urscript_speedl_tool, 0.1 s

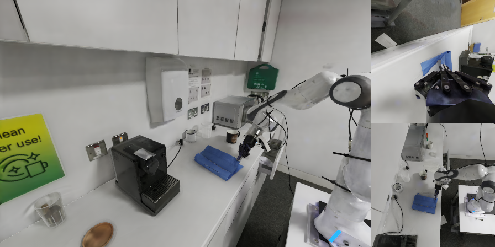R 321 531 762, -60 62 -51, -54 -78 -33, 3. Camera 590, 0 36 93, 100 1 0

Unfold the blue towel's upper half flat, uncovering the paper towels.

speedl(in_tool([0.003, 0.017, -0.019, 0.03, -0.02, 0.00]), a=5)
rq_move(254)
